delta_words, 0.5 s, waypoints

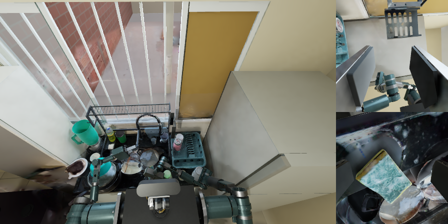R -142 1286 347, -33 95 2, -92 -32 22, 80. L -258 1034 501, 92 -15 36, -12 -99 -11, 35. Camera 1544, 1 76 65, 100 -1 0

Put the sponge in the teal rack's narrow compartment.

R down 36 away 34 tipaway 18 ccw 30 tipright 13 L open 1
